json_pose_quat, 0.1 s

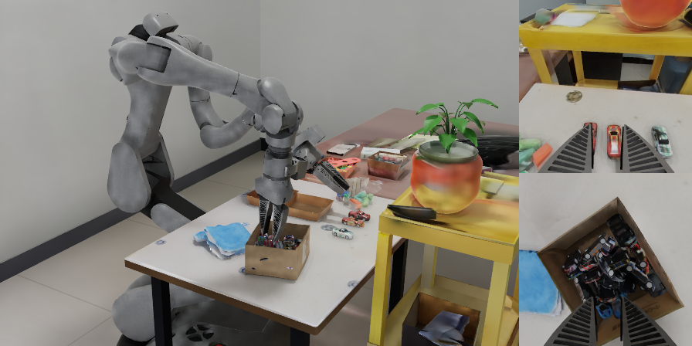R 485 -323 107, -13 10 -99, 88 -45 -16, 32. L 594 53 110, 80 -11 -60, -13 -99 0, 37. Camera 965 -1730 818, -32 88 -34, 94 34 0
{"right": {"position": [0.485, -0.323, 0.107], "rotation": [0.076, -0.851, -0.519, 0.028], "gripper": 0.032}, "left": {"position": [0.594, 0.053, 0.110], "rotation": [0.030, 0.891, -0.058, 0.449], "gripper": 0.037}}

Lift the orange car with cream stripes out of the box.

{"right": {"position": [0.481, -0.324, 0.098], "rotation": [0.073, -0.848, -0.525, 0.031], "gripper": 0.031}, "left": {"position": [0.594, 0.053, 0.111], "gripper": 0.038}}
